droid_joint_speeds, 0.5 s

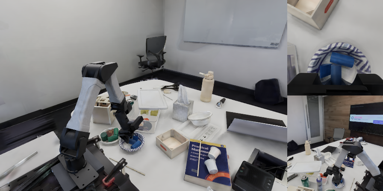R joints 23 134 63 -19 24 96, 327 107 23, 16 -38 -91, -95 -30 -4, 26. Camera -105 -469 663, 63 63 -44, 69 -72 -4

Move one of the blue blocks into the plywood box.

[-0.01, -0.38, -0.03, -0.18, -0.06, -0.02, 0.80]
